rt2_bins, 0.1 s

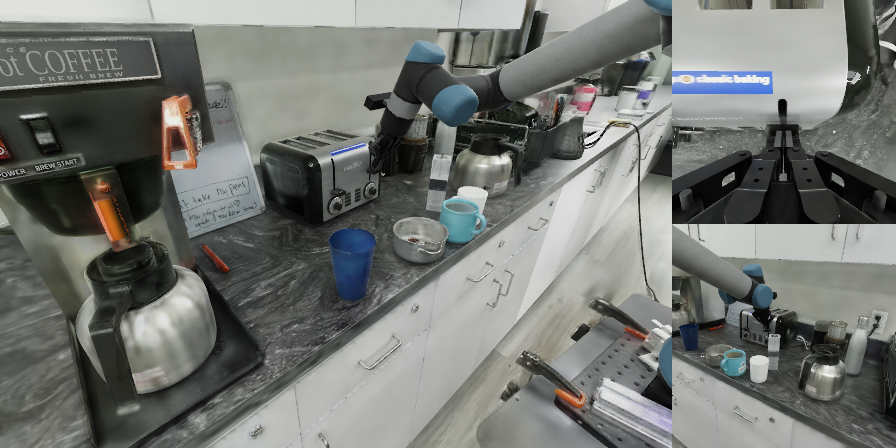R 718 105 139, 40 9 -91, 21 -98 0, 1. Camera 47 639 425, 75 -44 -49, -52 -85 -2

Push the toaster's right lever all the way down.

0 128 128 124 128 128 128 255
